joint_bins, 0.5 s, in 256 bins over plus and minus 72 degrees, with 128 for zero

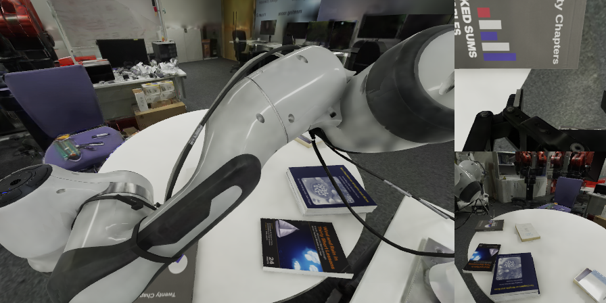R joints 21 68 45 -66 -49 122 17, 514 585 75, 4 7 -100, -78 63 1, 87. Camera 228 464 562, 63 -50 -60, -64 -77 -3

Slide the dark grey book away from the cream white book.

125 135 127 126 124 135 129 254
